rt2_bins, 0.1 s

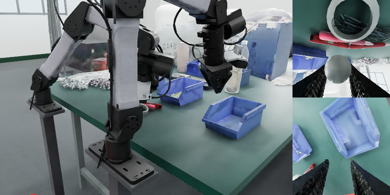R 349 -303 147, 33 8 -94, -45 -86 -23, 47. L 303 -25 77, 45 46 -76, -70 71 2, 44. Camera -289 -683 357, 63 70 -33, 74 -67 0

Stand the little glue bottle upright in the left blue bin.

0 128 128 128 128 128 128 124 128 128 127 129 128 128 149
